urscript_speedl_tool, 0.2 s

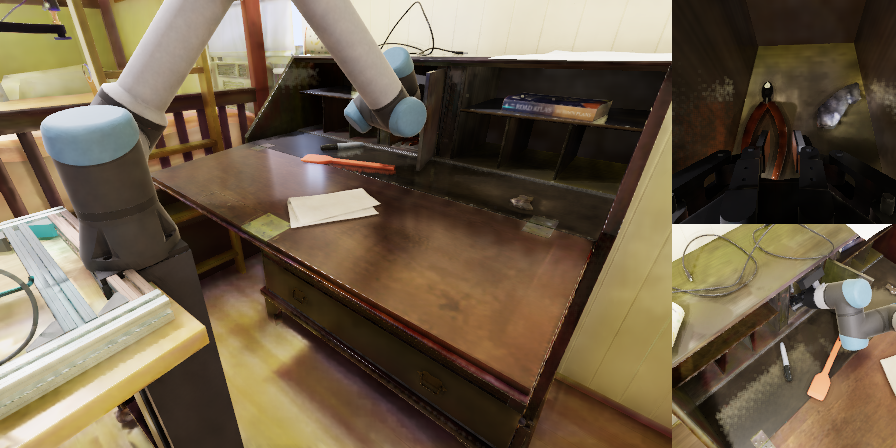R 241 233 1001, 38 69 61, 79 11 -61, 22. Camera 272, -1 48 88, 100 1 0

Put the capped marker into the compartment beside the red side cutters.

speedl(in_tool([0.000, 0.000, 0.000, 0.00, 0.00, 0.00]), a=5)
rq_move(189)
